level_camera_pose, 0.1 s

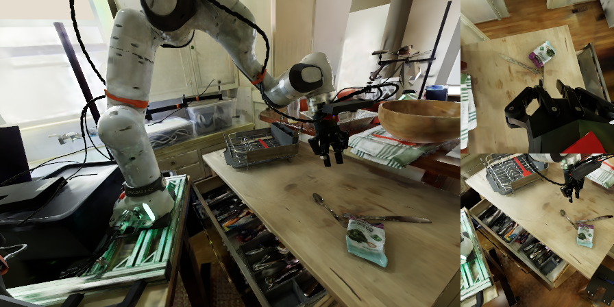R 306 305 500, 11 91 -41, -97 0 -26, 38. Camera 500, -5 43 90, 99 11 0
R577576375511591459403500474038

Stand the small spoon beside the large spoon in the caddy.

R577585375511591459403500474038
